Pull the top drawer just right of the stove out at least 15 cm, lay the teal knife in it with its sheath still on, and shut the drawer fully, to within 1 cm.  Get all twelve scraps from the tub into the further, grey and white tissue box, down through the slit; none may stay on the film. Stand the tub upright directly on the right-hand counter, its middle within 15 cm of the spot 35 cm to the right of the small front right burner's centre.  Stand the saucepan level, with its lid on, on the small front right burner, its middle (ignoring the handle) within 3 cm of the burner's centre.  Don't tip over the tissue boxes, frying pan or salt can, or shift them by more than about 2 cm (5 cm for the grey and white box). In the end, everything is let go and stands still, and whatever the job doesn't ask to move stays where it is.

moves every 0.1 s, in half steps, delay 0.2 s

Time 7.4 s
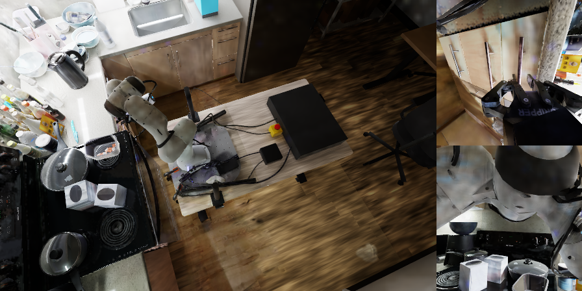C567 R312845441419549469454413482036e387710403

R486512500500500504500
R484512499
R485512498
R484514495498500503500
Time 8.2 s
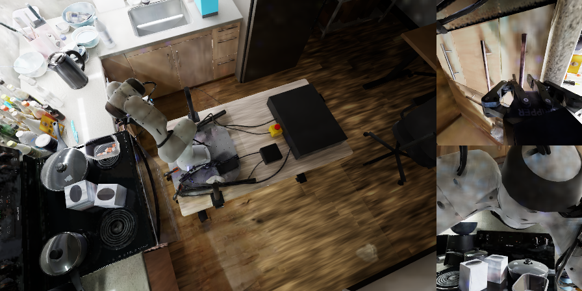C567 R307848439417546468457411484036e386714405

hold
hold
hold
hold
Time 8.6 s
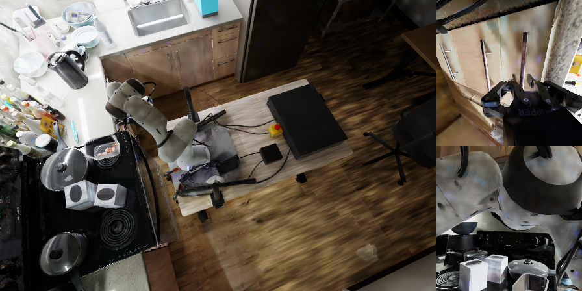C567 R307848440417546468457411484036e385715405

R501502498500500500464
R501500498500500500464
R500500500500500500468
R500500500500500500478
R504504500501500498487
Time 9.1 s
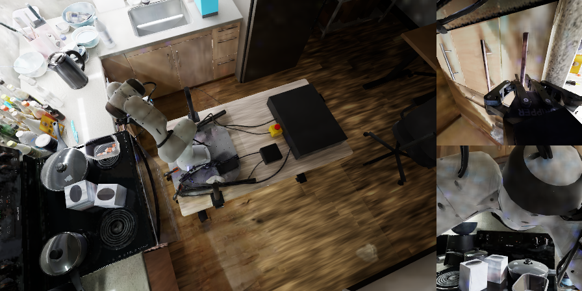C567 R307848439417545468458411484018e385715405

R504504500501500498487
R504504500501500498487
R504504500
R504504500
R504504500
R504504500
R504504500
R504504500
R533504512504500490490
R561504523506500483490
R577506528510500478490
R601506539511500471490
R617506544513502465490
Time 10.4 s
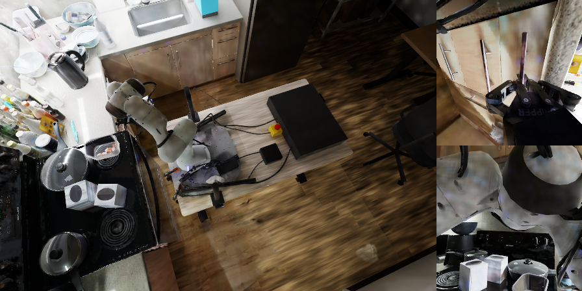C567 R308848440417546468457411483013e386714405

R615506543512502467490
R617506544511504464490
R617506544512504463490
R607506540511504464490
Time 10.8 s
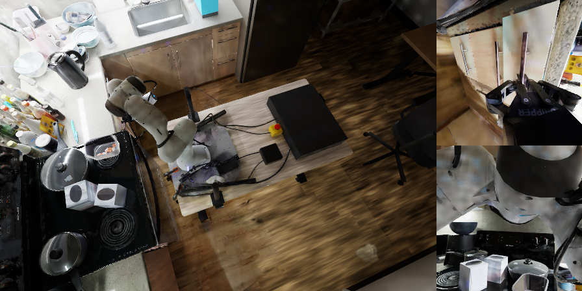C567 R319848444422555469449417478013e388710405

R610506540512504463490
R612506541512504463490
R607506537511504464490
R610506540511504464490
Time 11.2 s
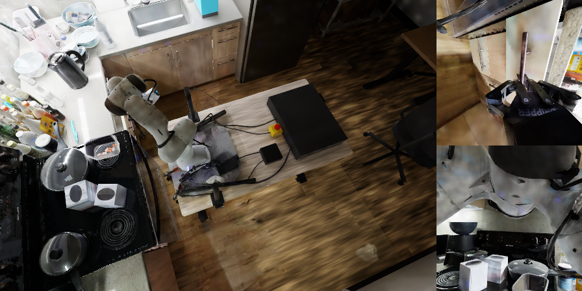C567 R332848450430566473439425475013e389706403

R608506538512504467490
R605506536512504467490
R584506528508504472490
R575506524507504474490
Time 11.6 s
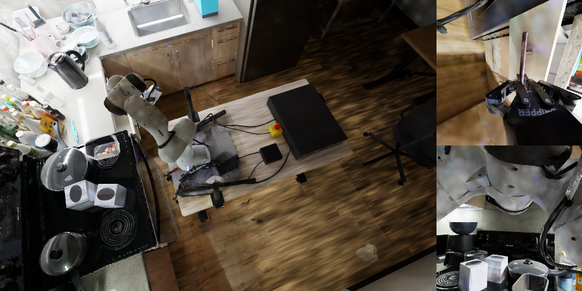C567 R344849454438575476431434472013e391702402

R565506520508502477490
R559506519507502478490
R556506517506502480490
R552506515506502480490
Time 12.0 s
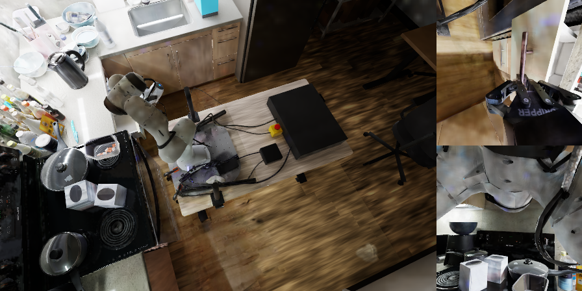C567 R352849457444580479426440470013e391701401

R550506515505504482490
R548506514505504482490
R548506514505504482490
R548506514505502482490
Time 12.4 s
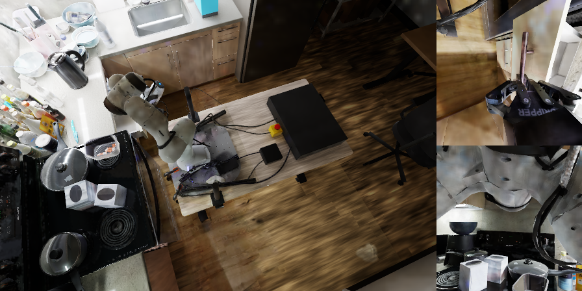C567 R356849459447582480424443469013e391700401

R543504511504502483490
R537504509502502485490
R532504506502504485490
R527504506503504488490
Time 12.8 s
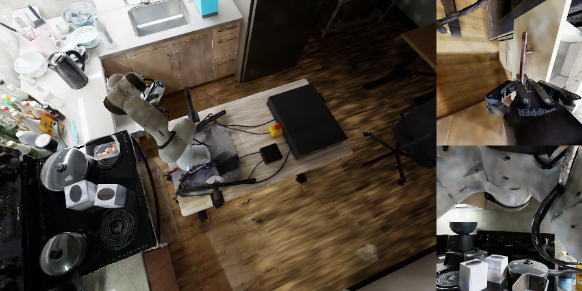C567 R358849460449584481423445468013e392700401

R526504505503504488490
R526504505503502488490
R526504505502502489490
R526504505502502489490
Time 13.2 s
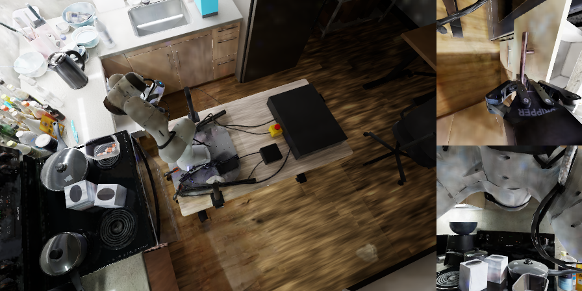C567 R359849460450584481422446468013e392700401

R526504505502502489490
R533474507502502489517
R541444510502502489517
R541412507504498486517
R529382495504496486508
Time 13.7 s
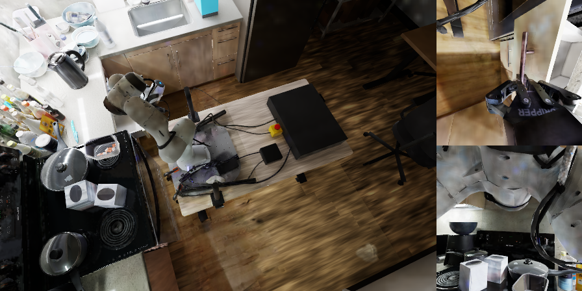C567 R359849460450584481422446468013e392700401

R502362471506484483500
R478354445510476478500
R453362425512470474500
R437372412512466474500
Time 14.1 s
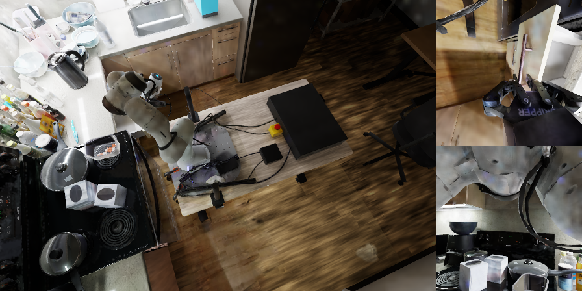C567 R365837464460590482420456460030e395692395

R430398413511472483500
R431420418508478491500
R438438427507482497500
R463456446503490499500
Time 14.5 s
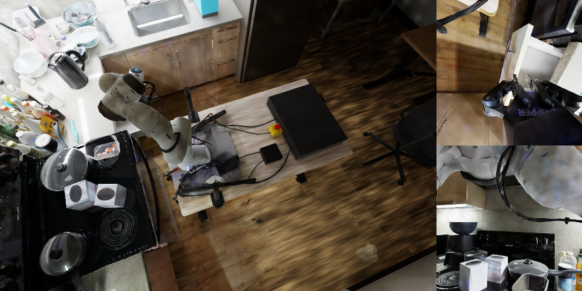C567 R354821456474595484424470442030e400681382

R460460451503490499500
R452462448503490499500
R438460441504488500500
R444464450503492499500
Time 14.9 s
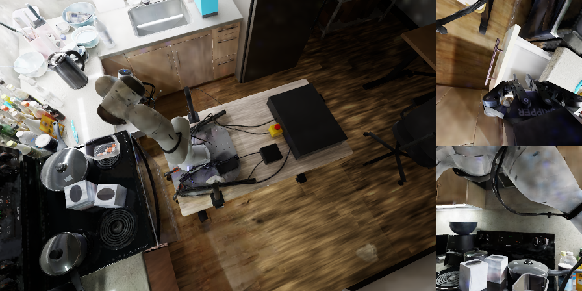C567 R345816449477596485430473434030e401678377

R437462450504490500500
R432462450504490500500
R424458449504488500500
R438462456502492501500
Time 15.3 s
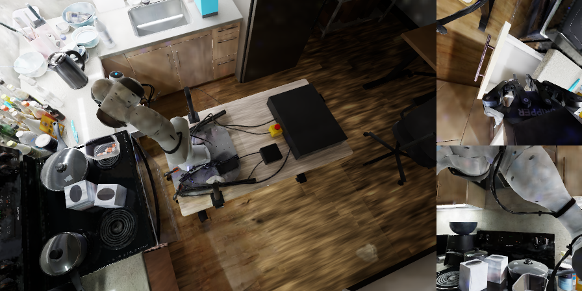C567 R336813442478597487435475428030e402677373

R435462454503490502500
R432462454504490500500
R425460450504488500500
R438466456504490500500
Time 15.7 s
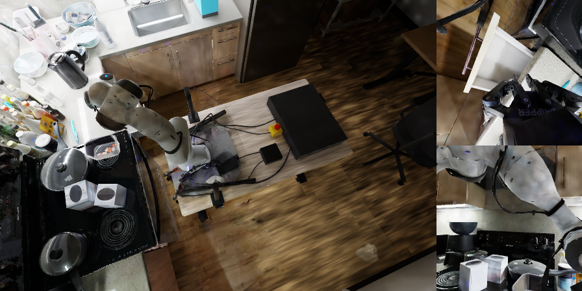C567 R326810437478597488440477423030e401677370

R434470458504490500500
R430472460506490499500
R420474461507488497500
R434480470507490497500
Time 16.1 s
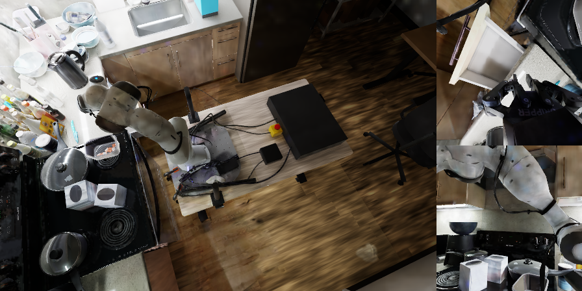C567 R316806430478597489447479418030e400677368

R427488473506492499500
R422496476507492500500
R412496477508492503500
R428498482507496500500
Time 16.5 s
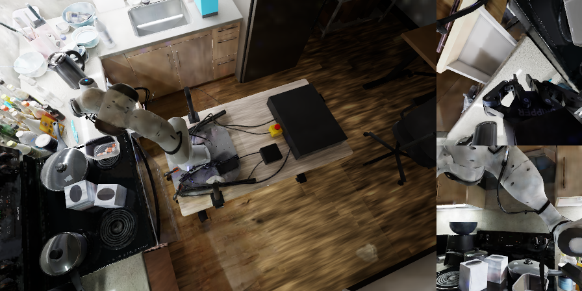C567 R306803426477597491453481414030e398679366

R420502487508498505500
R413506492509498508500
R401508491511498512500
R419508493507500512500
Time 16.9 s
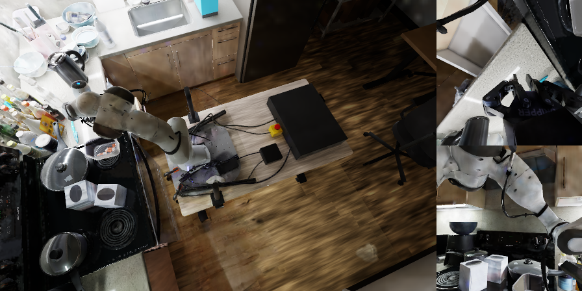C567 R295803423475597494458483411030e394683364

R414512497507500512500
R409512501506500513500
R401512503506498513500
R415510503504498512500
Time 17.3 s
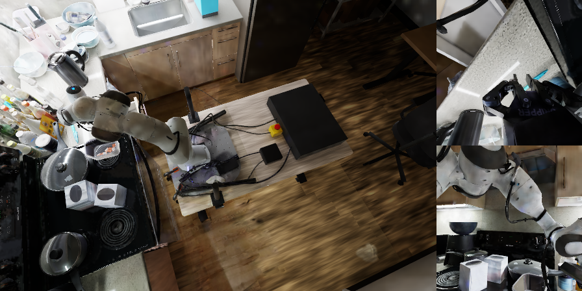C567 R284804422469595499460486409030e389688363

R421510501504498512500
R430508502505498510500
R435506501504498509500
R442504498504498509500
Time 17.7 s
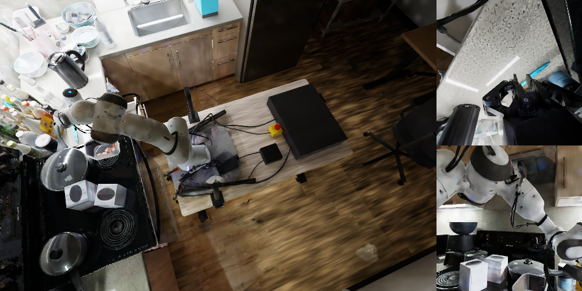C567 R274806422465594501462487409030e384693364

R449502498502498508500
R454500497500498507500
R459498497500498507500
R463496498500498507500
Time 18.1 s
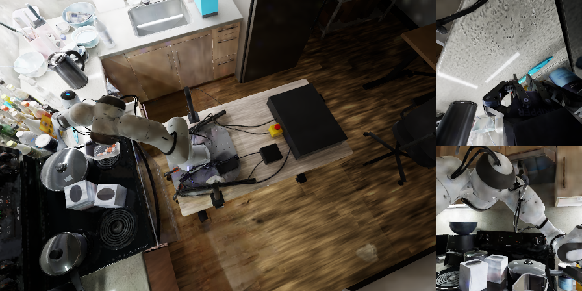C567 R267808422461592504463488408030e381698364

R464496496500498507500
R464498496501498506500
R470496495
R477496495
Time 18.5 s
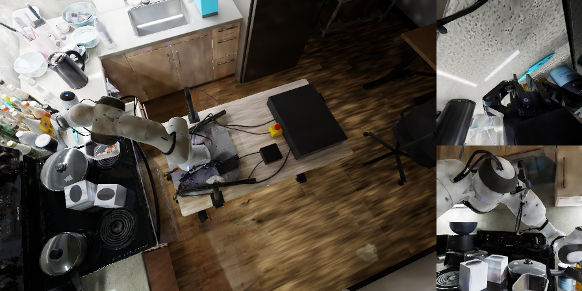C567 R263808422459591505464489408030e379700364

R482494495
R486494496
R486492496
R487492494
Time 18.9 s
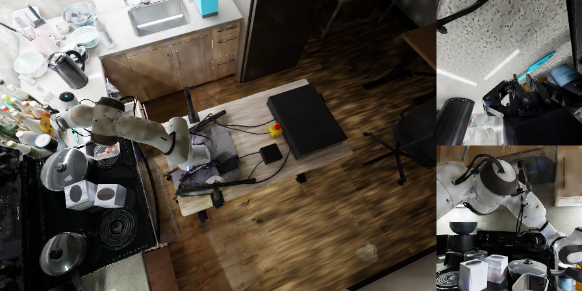C567 R262809422459591505464489407030e378701364

R489494495
R493498496
R497500498
hold
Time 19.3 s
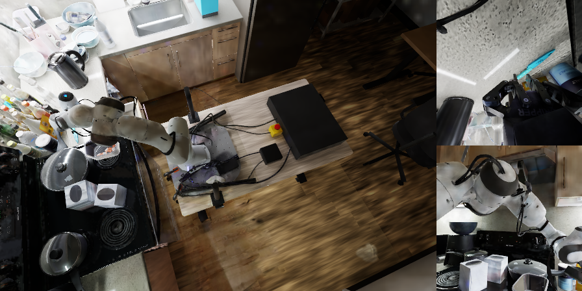C567 R260808422458591505465489407030e378701365

hold
hold
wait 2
R483514496501504503528
R464530496501508506528
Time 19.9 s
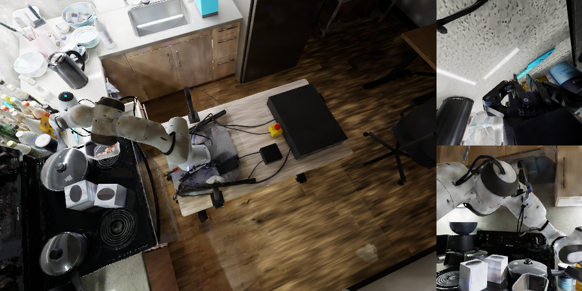C567 R260808422458590505464488407030e378702365

R447544497504512509525
R435552501505516510516
R447542504506514509506
R449538505506512509500
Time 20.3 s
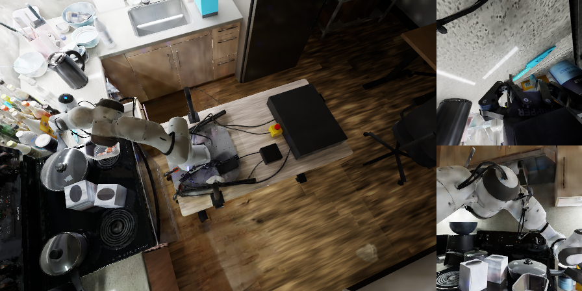C567 R256811421456590505463487408055e376705365

R454530506506512509500
R454524506506512509500
R463516505505510508500
R468514501504508505500
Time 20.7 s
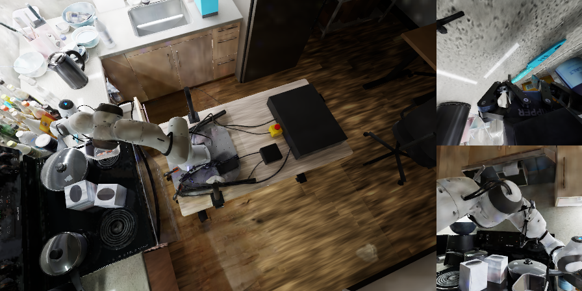C567 R250817420454588509459488410058e372714364

R473512502504506505500
R476510501503504502500
R482506503503504502500
R483508504
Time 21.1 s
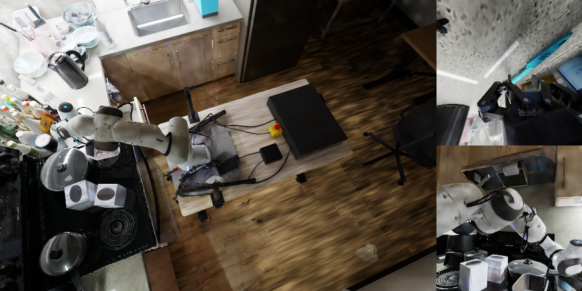C567 R246820420452587510457487411058e371719364

R485508505
R485510502
R486510503
R488506504
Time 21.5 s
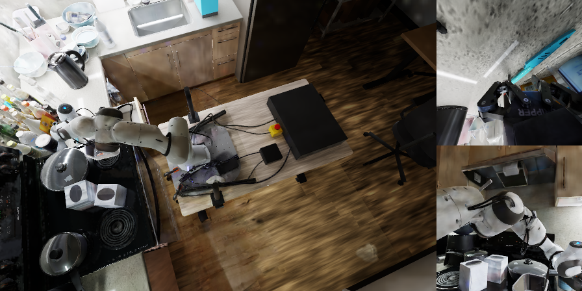C567 R244822419452587510457487411058e370721364

R492504505
R496504507
R498504506
R500504507
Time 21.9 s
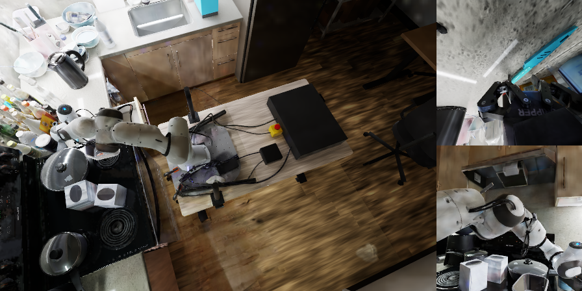C567 R243823418451587511457486411058e369723364

R500504507
R501504506
R502504504
R503504502
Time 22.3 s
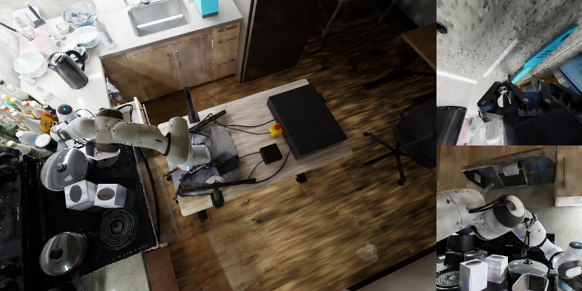C567 R243823419451587511456487411058e369723364

R502504501
hold
hold
hold
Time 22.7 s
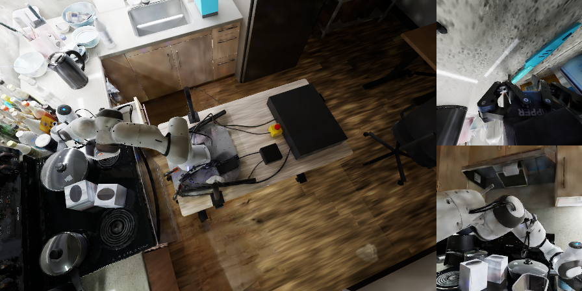C567 R242823419452587512456488411058e369724364

hold
hold
R503504499500500500460
R503506499500500500460
R503506499500500500460
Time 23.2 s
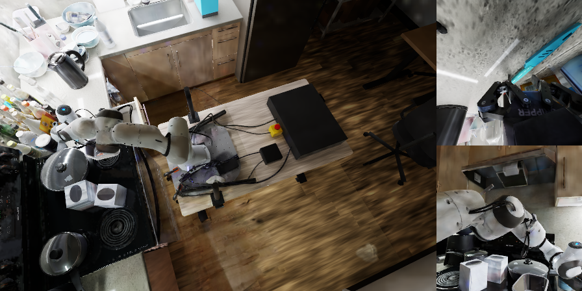C567 R242823419452587513456488411057e369724364

R502508494498500499460
R503508492498500499465
R502510489498500499475
R502508489498498499481
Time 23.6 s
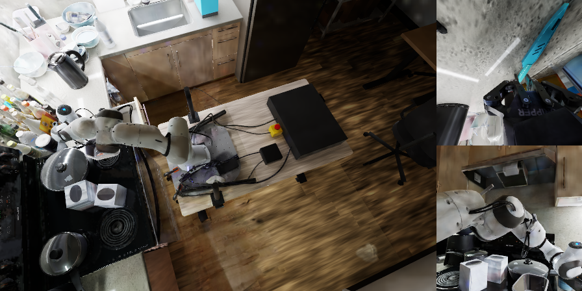C567 R242822420451586514455489411022e369724364

R502508489498498499481
R527484496498498499481
R550460504
R578450500494498494490
R601438494490498489490
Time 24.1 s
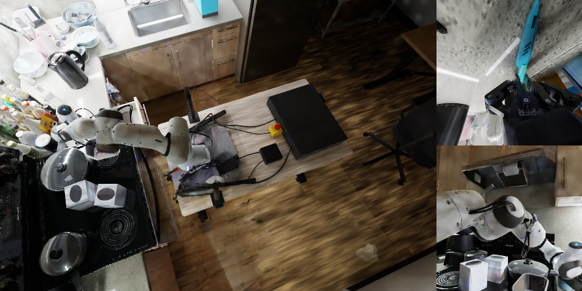C567 R243822421451586514455489411019e369723364

R612428481488496485490
R590432474489496488490
R594432468487494487490
R604436467486494484490
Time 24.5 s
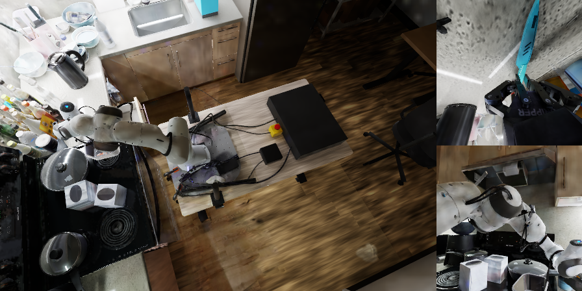C567 R252820423455588514453490412019e372715363

R615438469485494483490
R598442473487494487490
R601442476488498490490
R607442481488500490490
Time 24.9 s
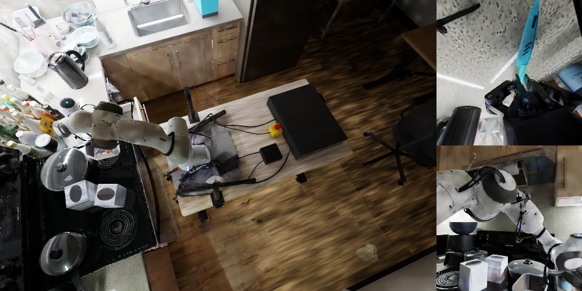C567 R263816422462592510452489413019e376705362

R617444485487502487490
R597448482488502490490
R597448489488510492490
R599450494489516495490
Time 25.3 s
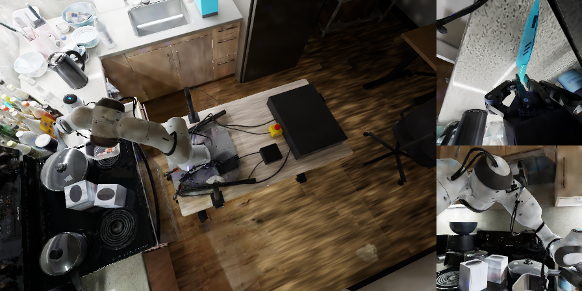C567 R275812423468594508449490414019e381697361

R610452499489520495490
R590456493489516498490
R592458497489518498490
R593460503488520500490
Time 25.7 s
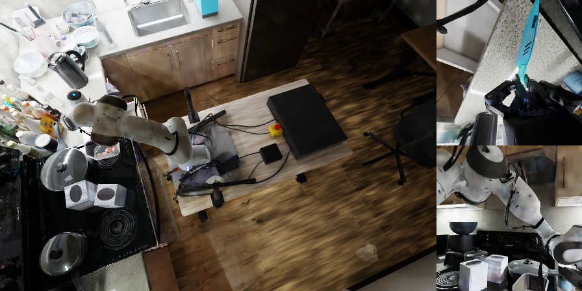C567 R286810426472596508442490419019e386691360

R601462510489522498490
R582464502490516501490
R577474509490510501490
R576486515492504502490
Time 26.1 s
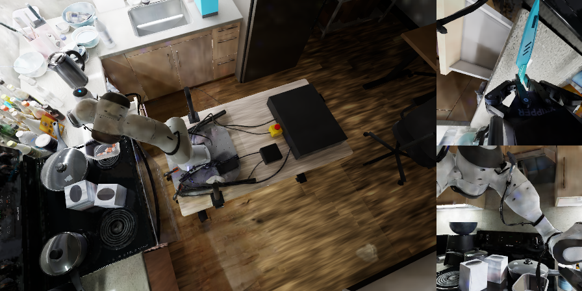C567 R298808430476597509433490426019e390686361

R581496526492500502490
R564492519493496503490
R557500527494492506490
R548506529495488508490
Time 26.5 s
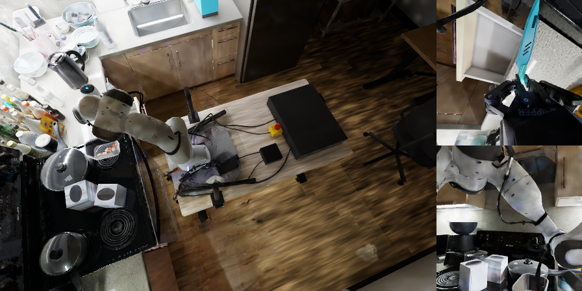C567 R307810435479597508429491430019e393684362

R547516535494486510490
R536510525494488510490
R530522527496488510490
R525536528499486509490
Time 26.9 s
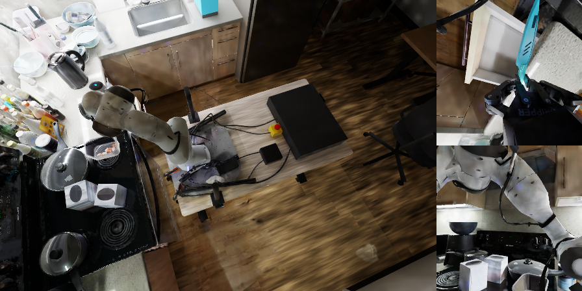C567 R317815443480598506431491428019e393684368

R526552531499486509490
R518540524500488507490
R508548517500492507490
R494554513500494507490
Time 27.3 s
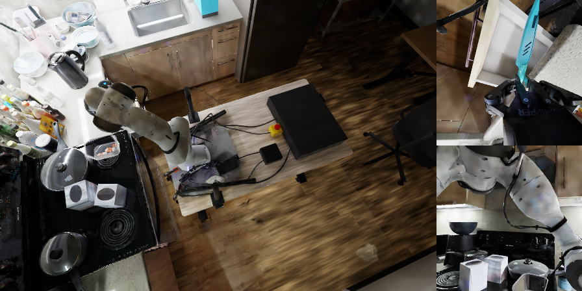C567 R323822448479598504434489425019e391686373

R485562509499494509490
R483574508502494508490
R482582510502494508490
R480580509502496508490
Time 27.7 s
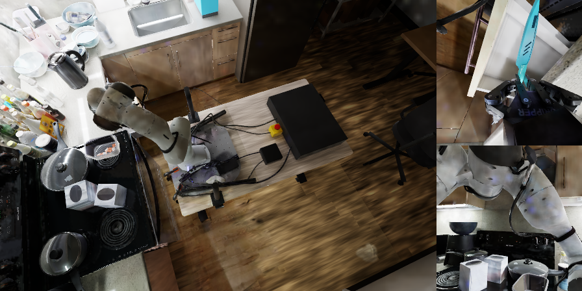C567 R326832449479598503435488425019e388691378

R479574508502496508490
R477560509503496507490
R475546510503496507490
R475522510504496509490
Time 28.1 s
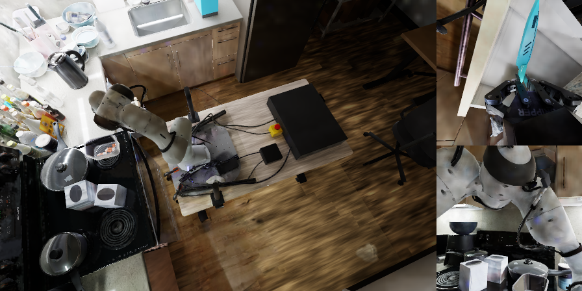C567 R327847449479598502436488424019e382700382

R473512509504496509490
R476506508504498509490
R476504508502498508490
R480500506502498508490
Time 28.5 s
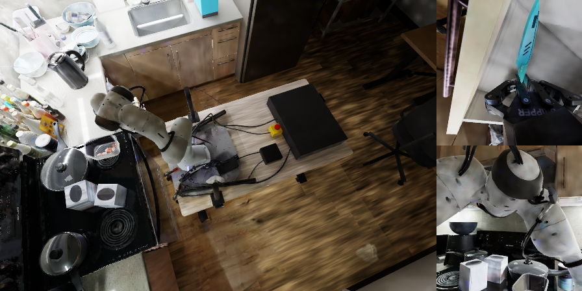C567 R326854449479598503436489424019e380706385

R482506505500496507490
R486510503500496507490
R486514503501496506490
R487518501501496506490
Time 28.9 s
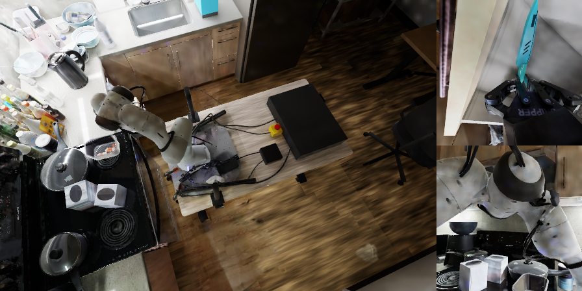C567 R325855450478598503436488424019e379707386

R487520501501498506490
R487518501
R489514502
R490510501
